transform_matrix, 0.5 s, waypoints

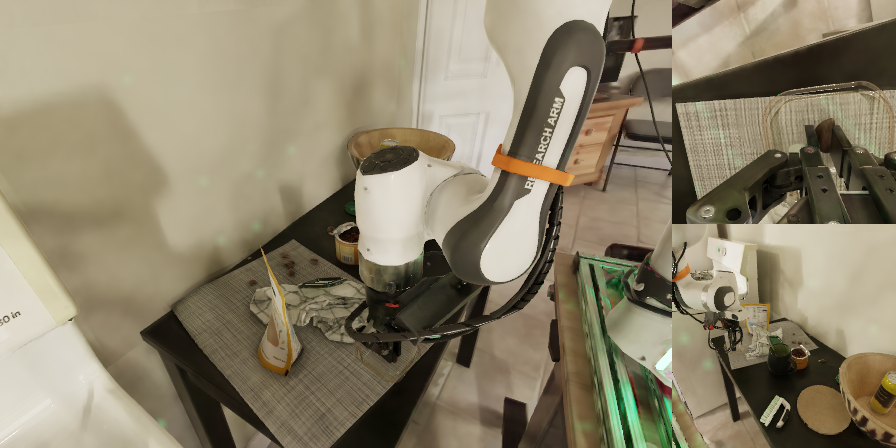R 389 179 32, -4 -1 -100, 45 89 -3, 16. Camera 282 573 542, 38 -76 -54, -91 -42 -4
matrix: -0.892 0.450 -0.041 0.389 0.451 0.892 -0.013 0.179 0.031 -0.031 -0.999 0.032; gripper: 0.016

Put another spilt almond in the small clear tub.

matrix: -0.891 0.454 -0.007 0.392 0.454 0.891 -0.005 0.181 0.004 -0.008 -1.000 0.071; gripper: 0.031
